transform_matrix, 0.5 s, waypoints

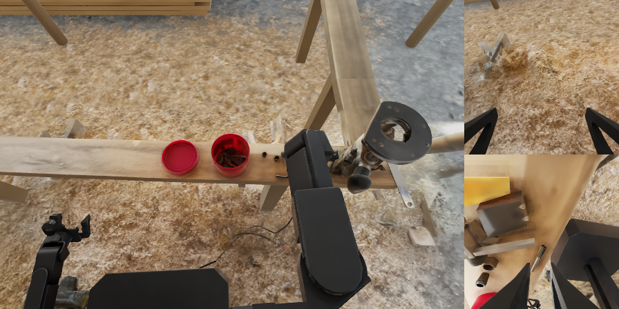R 564 -530 37, -4 18 -98, -98 -20 0, 23. L 508 277 -201, 82 10 -56, 2 -99 -14, 99. Base. Camera 322 -354 732, 41 0 -91, -4 -100 -3
right matrix: 0.197 -0.980 -0.039 0.564 -0.963 -0.201 0.181 -0.530 -0.185 0.002 -0.983 0.037; gripper: 0.023
left matrix: 0.568 0.018 0.823 0.508 -0.108 -0.989 0.096 0.277 0.816 -0.144 -0.560 -0.201; gripper: 0.099
base: 0.000 0.000 0.000

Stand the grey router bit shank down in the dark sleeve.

right matrix: 0.188 -0.981 -0.037 0.562 -0.963 -0.192 0.188 -0.532 -0.191 0.000 -0.982 0.035
left matrix: 0.568 0.017 0.823 0.508 -0.108 -0.990 0.096 0.276 0.816 -0.143 -0.561 -0.201
